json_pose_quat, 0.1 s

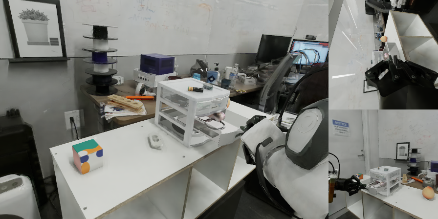R 506 0 103, 74 -64 -21, -17 12 -98, 13. Camera 278 504 365, 70 -59 -40, -61 -79 9
{"arm": {"position": [0.506, 0.000, 0.103], "rotation": [0.257, -0.329, 0.704, -0.575], "gripper": 0.013}}

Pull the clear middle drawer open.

{"arm": {"position": [0.500, 0.000, 0.103], "rotation": [0.259, -0.321, 0.707, -0.574], "gripper": 0.000}}
